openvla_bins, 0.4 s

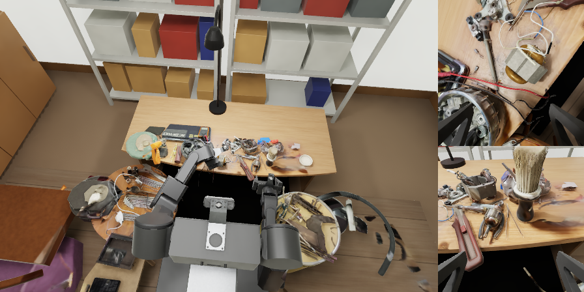R 250 173 1341, 7 -55 83, 99 11 -1, 99. L -34 60 1375, 17 14 98, 38 90 -20, 87. Camera 1283, 2 -56 -83

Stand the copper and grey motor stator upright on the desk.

128 128 128 128 128 128 252 155 121 136 103 119 175 222
